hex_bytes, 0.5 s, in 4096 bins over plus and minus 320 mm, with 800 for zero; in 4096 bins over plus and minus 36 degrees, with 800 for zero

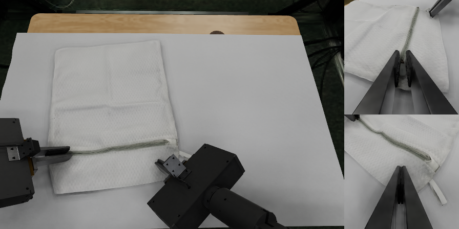R -4 550 146, -51 70 49, 69 0 72, 0. L -213 541 168, 71 63 31, 41 0 -91, 9. Camera 571, 3 90 44, 100 -3 0

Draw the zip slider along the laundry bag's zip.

800802802800800800FFF98F8AC9FE800800800FFF
